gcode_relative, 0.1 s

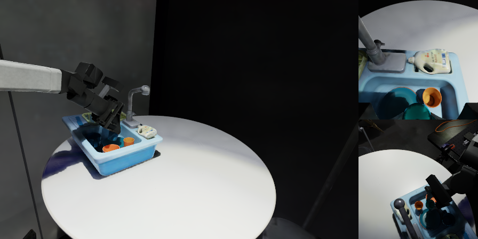R 590 119 132, 77 -16 -62, -20 -98 0, 38. Camera 193 -361 431, 82 44 -36, 52 -85 13

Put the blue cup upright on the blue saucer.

G91 G1 X4.5 Y4.9 Z-3.7 A-0.2 B-2.2 C-0.3 S0.4
